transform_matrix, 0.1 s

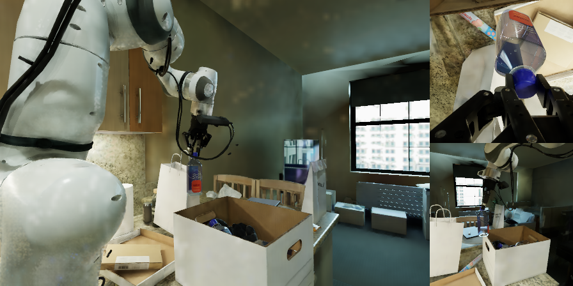R 581 262 465, 6 28 -96, -96 27 2, 30. Camera -101 -350 510, 81 59 0, 59 -81 -1
matrix: -0.264 -0.963 0.057 0.581 -0.921 0.269 0.282 0.262 -0.287 0.022 -0.958 0.465; gripper: 0.030

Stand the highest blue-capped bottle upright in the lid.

matrix: -0.267 -0.959 0.097 0.561 -0.901 0.284 0.328 0.301 -0.342 0.001 -0.940 0.474; gripper: 0.000
